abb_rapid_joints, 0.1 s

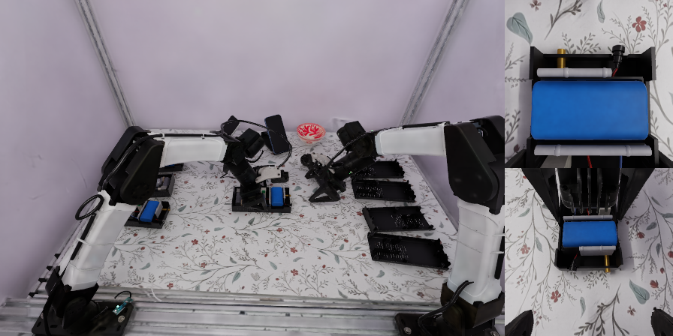R joints 20 115 78 -35 -42 -62, 360 -145 77, 0 71 -70, 100 0 0, 94. L joints -41 137 109 -43 21 44, 359 -1 27, 0 -48 -88, -100 -1 0, 93. Camera -186 2 643, 74 4 -67, 4 -100 -1
T_ROB_R: MoveAbsJ [20.4,114.6,78.0,-34.6,-42.3,-62.1], vmax, fine, tool0;
T_ROB_R: g_MoveTo 94.4;
T_ROB_L: MoveAbsJ [-41.3,136.7,109.2,-42.9,21.3,43.9], vmax, fine, tool0;
T_ROB_L: g_MoveTo 93.3;

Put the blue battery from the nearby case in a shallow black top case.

T_ROB_L: MoveAbsJ [-41.3,136.1,109.0,-43.2,21.1,44.1], vmax, fine, tool0;
T_ROB_L: g_MoveTo 94.4;
